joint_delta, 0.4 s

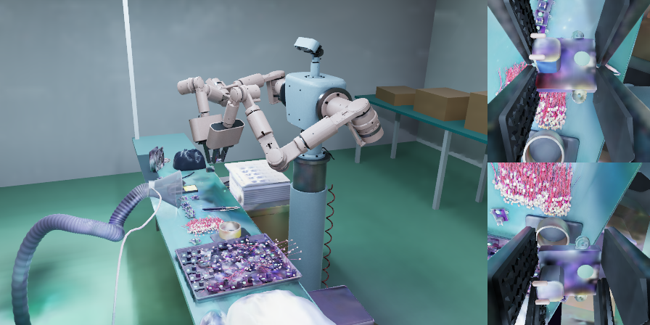R joints -10 103 53 -41 56 106 117, 473 11 277, -9 30 -95, -96 -28 0, 40. L joints -146 -101 137 -96 -47 110 -2, 463 44 286, 12 -40 -91, -96 -29 1, 34. Camera 938 1679 891, -32 -88 -34, -94 34 0

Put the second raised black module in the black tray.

R504498502500501503500510 L500500500500500500500466
